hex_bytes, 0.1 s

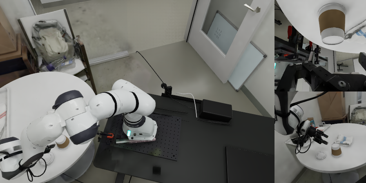R -509 1110 458, 50 67 55, -74 0 68, 89. Camera 1254, 0 80 59, 100 -1 0

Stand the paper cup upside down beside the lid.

8028048017F980D7F3002
